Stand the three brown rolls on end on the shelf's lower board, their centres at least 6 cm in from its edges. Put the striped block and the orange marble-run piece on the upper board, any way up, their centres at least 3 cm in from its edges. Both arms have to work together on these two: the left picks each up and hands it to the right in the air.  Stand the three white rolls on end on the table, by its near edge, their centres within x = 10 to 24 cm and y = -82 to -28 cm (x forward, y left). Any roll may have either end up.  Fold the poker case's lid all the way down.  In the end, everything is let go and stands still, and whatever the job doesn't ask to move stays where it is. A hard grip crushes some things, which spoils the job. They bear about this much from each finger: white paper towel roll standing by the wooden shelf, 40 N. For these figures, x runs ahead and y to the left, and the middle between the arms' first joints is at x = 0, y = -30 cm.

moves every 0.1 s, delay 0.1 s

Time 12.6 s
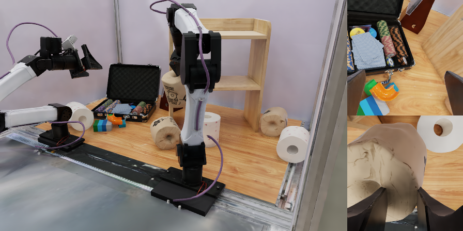C523 R517565507522581554585511449034 L417568551558513580575454453091

R557467508519535522490
R550468510522534523490
R545469511524534524490
R540471512525532525490
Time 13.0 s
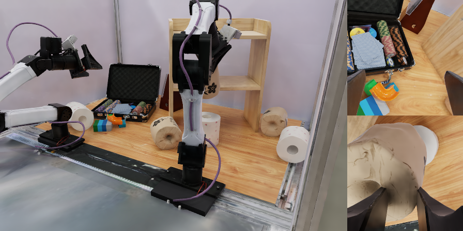C523 R539558506533579552554530421034 L417568551558513580575454453091

R537473513526531526490
R530478523525527525490
R524481533524523524490
R510487551518513516490
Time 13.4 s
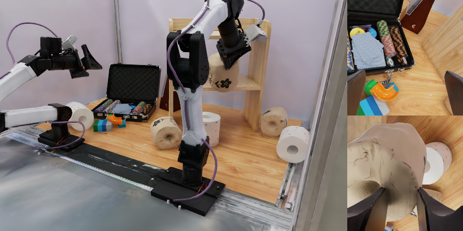C523 R555554506538577551512551415034 L417568551558513580575454453091

R502492564513505508490
R495495567510500504490
R491496565509497502490
R490502548508499505490
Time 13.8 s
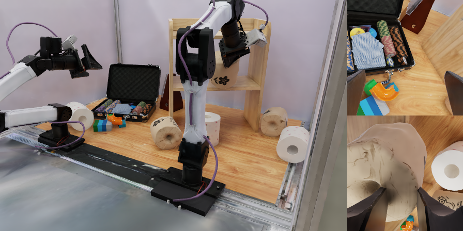C523 R555556520534578552506554416034 L417568551558513580575454453091

R489507534507500508490
R490503520507500508490
R492500514507500506490
R493500511506499505490
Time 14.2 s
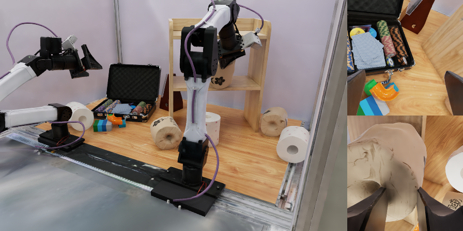C523 R554559528532578553504555416034 L417568551558513580575454453091

R493500511506498505490
R493499510505498505490
R492499510505498505490
R493499509505498504490
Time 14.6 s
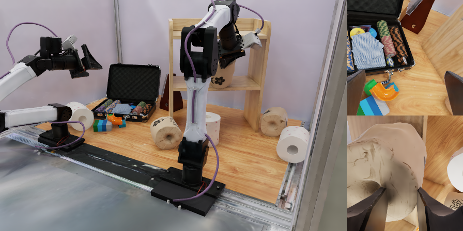C523 R554559529532578553503555417034 L417568551558513580575454453091

R494500508504498504490
R494500506503498503490
R495500502501498502490
R498500498
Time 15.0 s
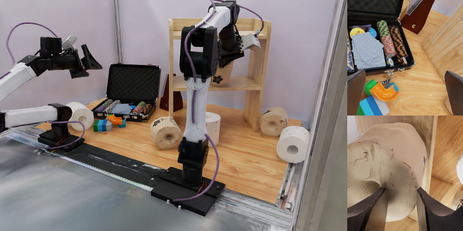C523 R553559532528577558502560420034 L417568551558513580575454453091

R499500497
R501500496
R501500496
R501500496
R501500496
R501500497
R501500497
R501500497
R501499498
R501499498
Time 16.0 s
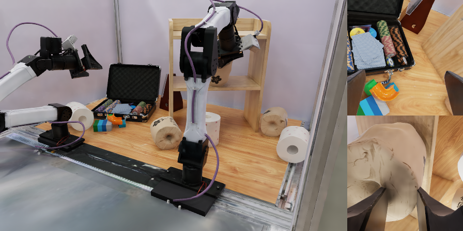C523 R552559531527577557502559419034 L417568551558513580575454453091

R501499498
R501499498
R501499498
hold
R501499499500501499516
R501499499500501500516
R501499500500501500515
hold
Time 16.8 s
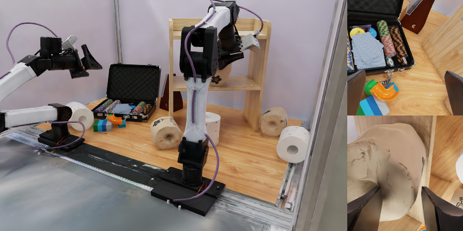C523 R552559531528577557503559419047 L417568551558513580575454453091

hold
hold
hold
R499497511508500501516
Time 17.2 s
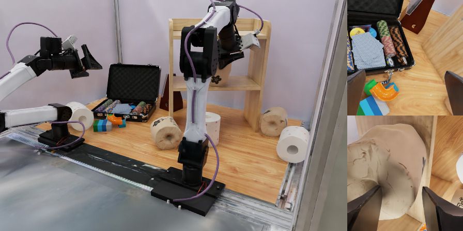C523 R552558531529577557503559419048 L417568551558513580575454453091

R500492523517500501516
R499496528519500501524
R498500530520499501513
R498502531519499501519
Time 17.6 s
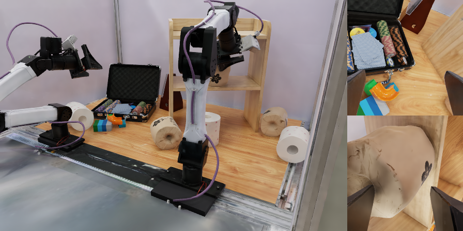C523 R553559534529572563502565424071 L417568551558513580575454453091

R498504532519498502511
R499495527524498502512
R499488521528497502505
R498481508532497502500
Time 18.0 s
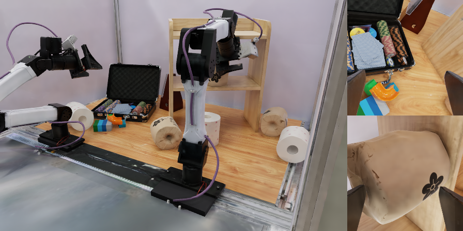C523 R553564541529562573502576435090 L417568551558513580575454453091

R499472498534498501500
R501471498529498501500
R501474497527498501500
R500480499525498501500
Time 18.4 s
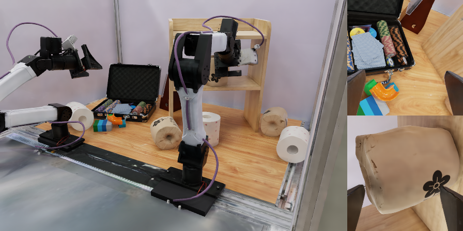C523 R552560538528545585502588452090 L417568551558513580575454453091

R499492495522498502500
R499492496517498501500
R499489499517498500500
R499490500517498500500
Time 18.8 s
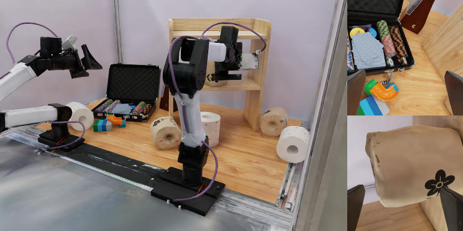C523 R552559537528531591501594467090 L417568551558513580575454453091

R499498499516498500500
R499501497515498501500
R499497498515498500500
R499492499513498500500
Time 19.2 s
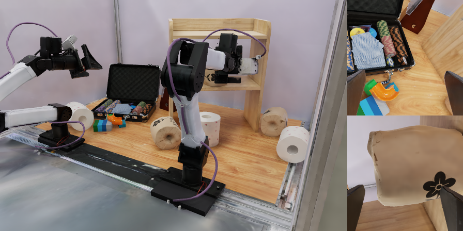C523 R552562536529524593500597475090 L417568551558513580575454453091

R499489499510497499500
R499489499508497499500
R499493499506498500500
R498495499505498500500
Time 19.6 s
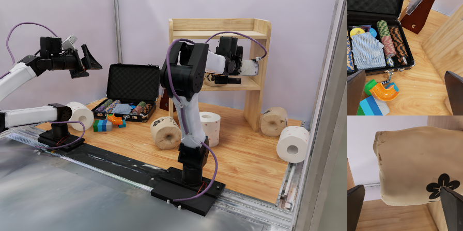C523 R552560536528518594500598481090 L417568551558513580575454453091

R498497499504498500500
R499499499
hold
hold
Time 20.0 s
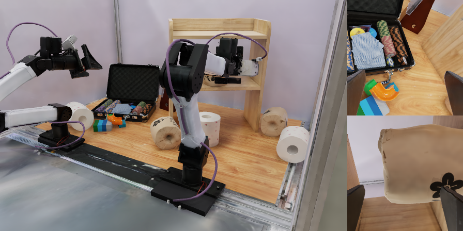C523 R552559536527514595501599485090 L417568551558513580575454453091

hold
hold
hold
hold
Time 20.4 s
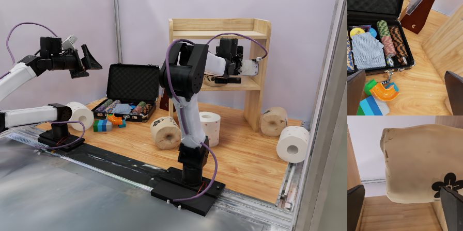C523 R552559536526514596501599486090 L417568551558513580575454453091

R501490508502502499500
R502478516505504497500
R501479525505504497500
R502481533504503498500
R503486536503502498500
R504490536
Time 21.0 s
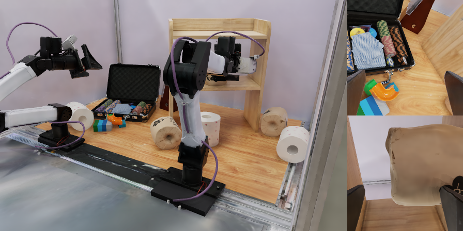C523 R551557541527512596502599487090 L417568551558513580575454453091

R503491532502502499500
R501491529
R501490524501501499500
R501490521
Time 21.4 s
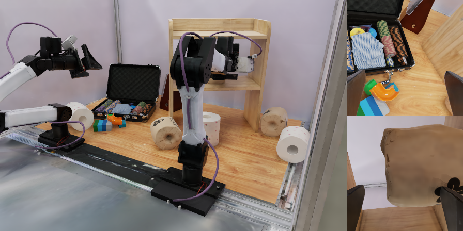C523 R551559549527513595501599486090 L417568551558513580575454453091

R502492518
R501494516500501499500
R500496514
R500496512500501500500
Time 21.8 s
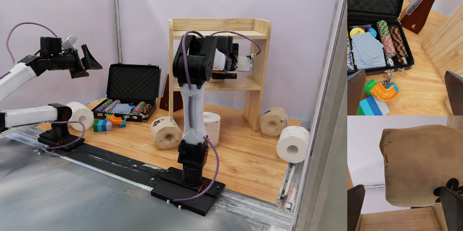C523 R551559553526514595501599485090 L417568551558513580575454453091

R499504508498500500500
R499512504496500501500
R498514501495499501500
R498517497494498502500
R497518489493498502500
R497519481493498502500
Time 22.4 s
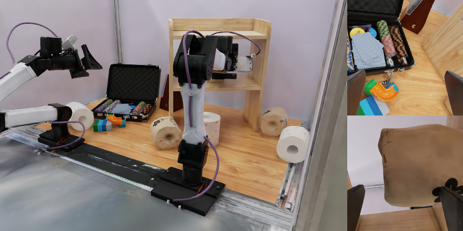C523 R551560553526515595501599484090 L417568551558513580575454453091

R496515462494497501500
R497508448495497500500
R500506435495499496500
R502506431495500491500
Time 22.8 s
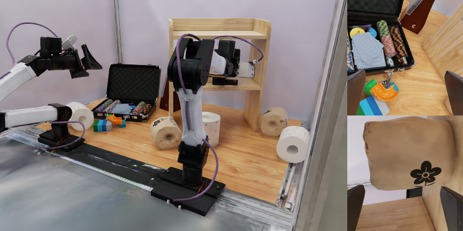C523 R552563539525518595499598481090 L417568551558513580575454453091

R502513445489502477500
R501519460482505464500
R494524477477502457500
R491529483474501455500
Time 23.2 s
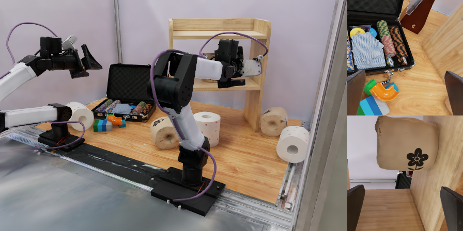C523 R551561523533515593524594477090 L417568551558513580575454453091

R488533484472499455500
R487534483471497455500
R485534482471495455500
R485535481471493455500
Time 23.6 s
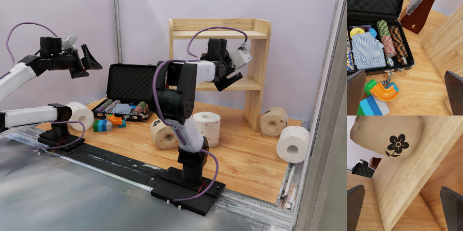C523 R545565520534517592556575465090 L417568551558513580575454453091

R484536480471491456500
R483537480471489456500
R483537479472487456500
R482537479472485457500
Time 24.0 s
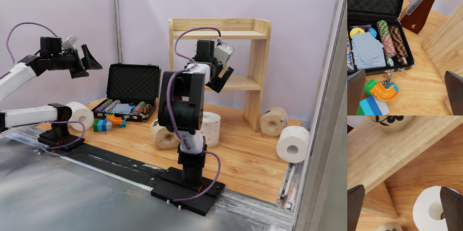C523 R536571516531522593584539463090 L417568551558513580575454453091

R482537478473483457500
R482535479474482457500
R482536478475480457495
R483536478476479457495
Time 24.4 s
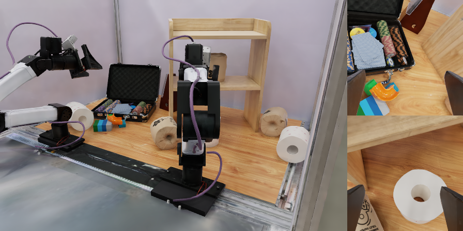C523 R526579510520530593598494481089 L417568551558513580575454453091

R483535478478478457500
R483534478479477457500
R483533478481475457500
R484532478483475458500
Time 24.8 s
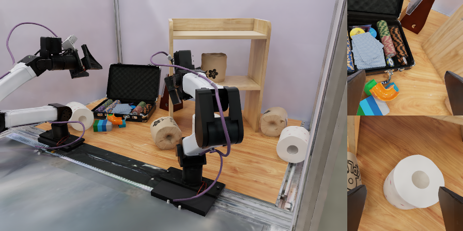C523 R517586505507538592591459510086 L417568551558513580575454453091

R485532479485474458500
R485532479486473458500
R484530480489472458500
R484529480491471458500
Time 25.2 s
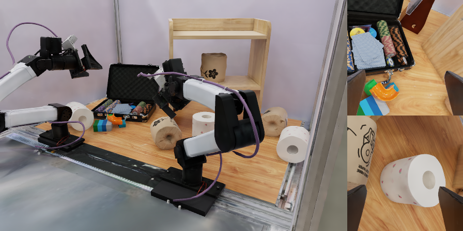C523 R508594499495547588564434539086 L417568551558513580575454453091

R484530481493470458500
R485529481495470458500
R486527482498470458500
R486525483501470458500
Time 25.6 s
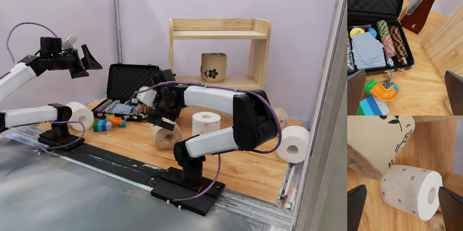C523 R500602494482554583523421556086 L417568551558513580575454453091

R486522485505471460500
R487519487508472462500
R487514489510474465500
R486509492512476469500
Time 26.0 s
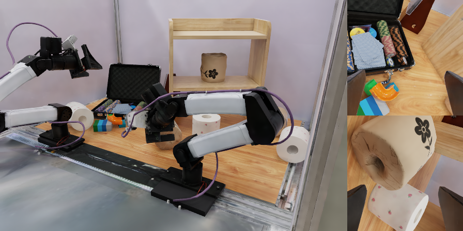C523 R493610488474557578478418553086 L417568551558513580575454453091

R495510507510483471500
R506514520508489472500
R511511521506496478500
R505506513503496485500
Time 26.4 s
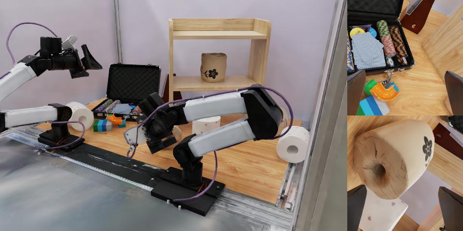C523 R492614490476558578455422544086 L417568551558513580575454453091

R494498504502494493500
R494497501501495496500
R497500500500496496500
R498501500500497496500
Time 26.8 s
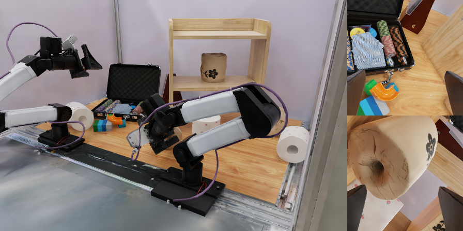C523 R493614492478557579449424541086 L417568551558513580575454453091

R499501500500498496500
hold
hold
hold
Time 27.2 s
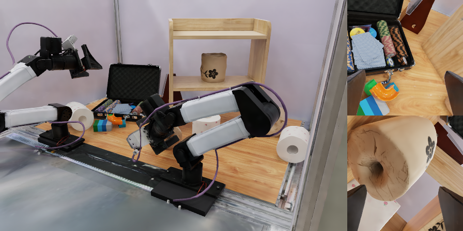C523 R492614492478558578446426540086 L417568551558513580575454453091

hold
hold
R493497507502495501500
R485495514504489503500
R487498519504489503500
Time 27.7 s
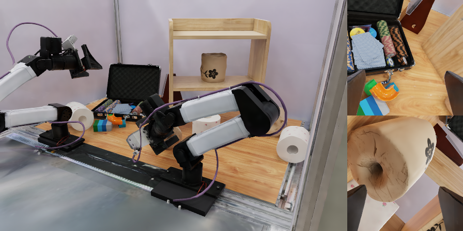C523 R491614493476558578445426538086 L417568551558513580575454453091

R491504520503491503500
R493507518502493502500
R494506517502494502500
R492496520504496504500
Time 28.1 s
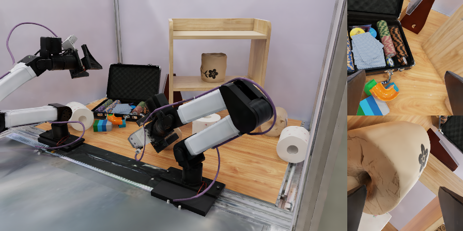C523 R491615499473556578443425534086 L417568551558513580575454453091

R490487523505498506500
R490489521504499505500
R491491519503499504500
R491489518504499504500
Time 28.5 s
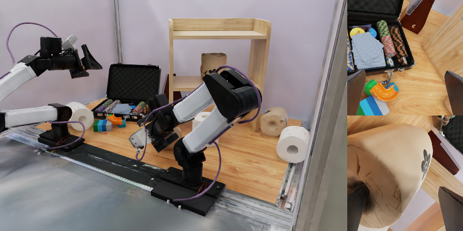C523 R491618503473557577442426535086 L417568551558513580575454453091

R492487517504499505500
R492486516504499505500
R492486516504500505500
R494490514503500504485
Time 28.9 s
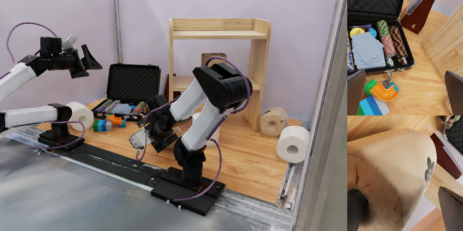C523 R490620506474559577442427536086 L417568551558513580575454453091

R495493512502500503485
R498496509502500503472
R498498507502499503482
R497496506502499504460
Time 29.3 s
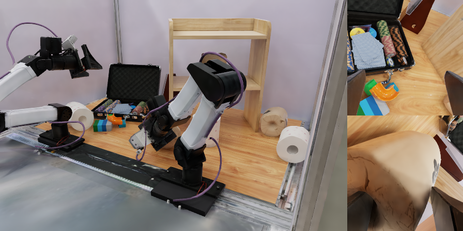C523 R490621507474559577441428536063 L417568551558513580575454453091

R501500503500500502460
R503504500498500501460
R507511497495501499460
R507511497495501498460
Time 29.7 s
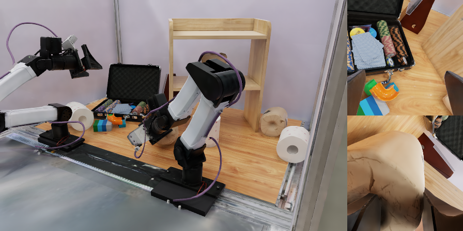C523 R488617509470554579443423531042 L417568551558513580575454453091

R507511496495501498460
R506511496495502498461
R506510496495502498490
R512508485491505494490
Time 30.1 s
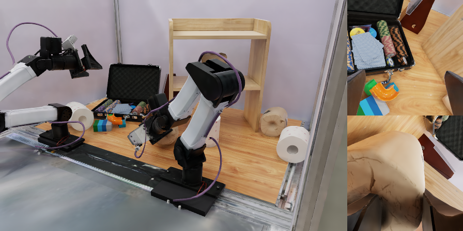C523 R488618510470554579444423531041 L417568551558513580575454453091

R518504475486508491490
R513488473489507493490
R507476474493506495490
R499466479498503499490
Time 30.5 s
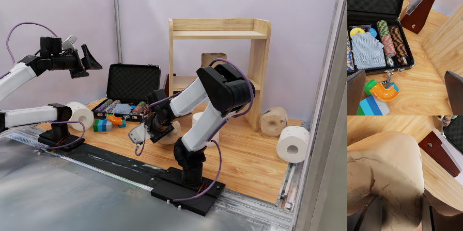C523 R490615505475561575441429538039 L417568551558513580575454453091

R492452485503502503490
R486443491507500506490
R481436496510499508490
R484448501510500508490
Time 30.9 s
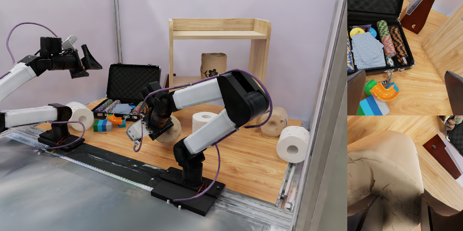C523 R489609498476566571438433542037 L417568551558513580575454453091

R489461504510501507490
R494471506509502506490
R493472507509502507490
R491470508510501508490
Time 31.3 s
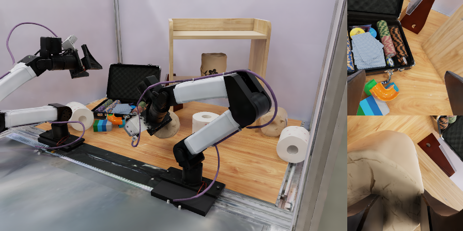C523 R488605496477567571437434541037 L417568551558513580575454453091

R489469509511501509490
R489469509511501509490
R490474509509501508490
R492481508507501507490
